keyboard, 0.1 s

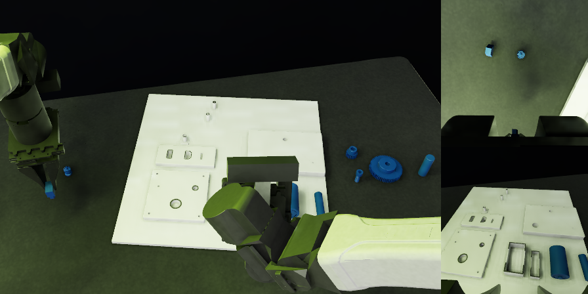R 46 630 411, -5 46 89, 100 2 4, 49. L -288 617 463, -4 100 9, 97 2 23, 9. Camera 717, 0 75 66, 100 0 0

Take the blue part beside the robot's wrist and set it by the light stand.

R> d12 f4 w4 k1 e1 x1 L> a12 f5 w3 k1 e2 x9
